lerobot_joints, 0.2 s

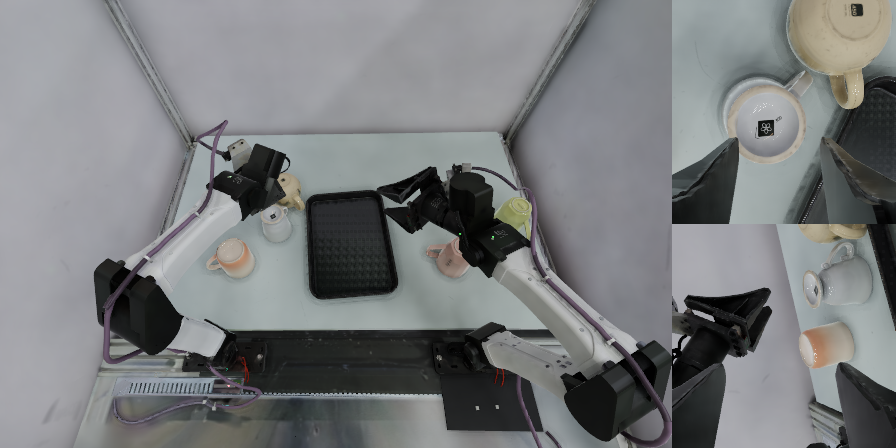R joints 26 61 50 -12 -13 79, 289 -86 268, 72 59 -37, -21 -32 -92, 62. L joints -26 85 73 -43 -33 -50, 358 213 188, 67 27 -69, 51 -84 16, 44. Camera -119 12 854, 51 2 -86, 1 -100 -2
{"right_j1.pos": 25.9, "right_j2.pos": 60.8, "right_j3.pos": 50.1, "right_j4.pos": -11.8, "right_j5.pos": -12.5, "right_j6.pos": 79.0, "right_grip.pos": 72, "left_j1.pos": -25.6, "left_j2.pos": 84.9, "left_j3.pos": 73.0, "left_j4.pos": -43.3, "left_j5.pos": -32.7, "left_j6.pos": -49.9, "left_grip.pos": 51}

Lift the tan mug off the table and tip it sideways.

{"right_j1.pos": 28.4, "right_j2.pos": 67.8, "right_j3.pos": 51.2, "right_j4.pos": -8.0, "right_j5.pos": -13.7, "right_j6.pos": 88.1, "right_grip.pos": 72, "left_j1.pos": -28.7, "left_j2.pos": 104.8, "left_j3.pos": 89.0, "left_j4.pos": -53.5, "left_j5.pos": -40.4, "left_j6.pos": -64.2, "left_grip.pos": 49}
